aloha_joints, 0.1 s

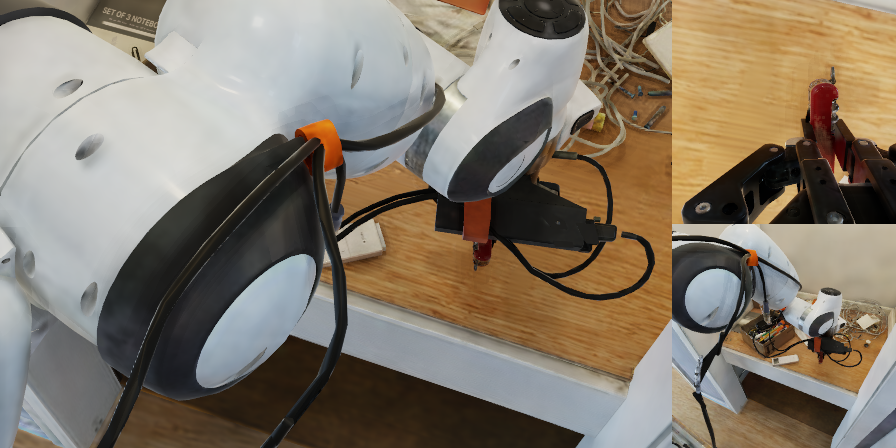R joints -16 38 -2 -105 1 144 -34, 615 -202 55, 1 0 -100, -28 96 0, 19. Camera 85 -266 930, 46 21 -86, 41 -91 0
[-0.280, 0.656, -0.043, -1.838, 0.026, 2.510, -0.601, 0.22]

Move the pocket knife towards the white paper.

[-0.286, 0.747, -0.040, -1.755, 0.022, 2.496, -0.614, 0.00]
